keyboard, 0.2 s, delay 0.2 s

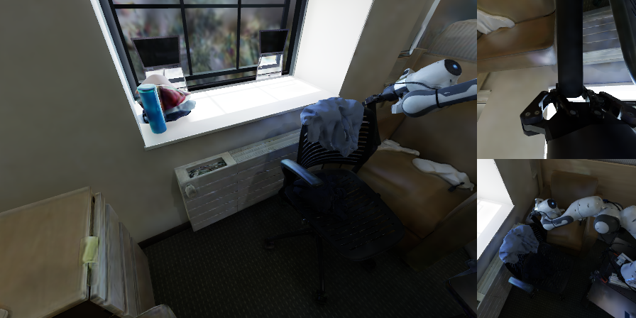R 691 423 948, -18 71 68, -96 1 -27, 53. Camera 488, 1 65 76, 100 -1 0

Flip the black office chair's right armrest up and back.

> s6 x39
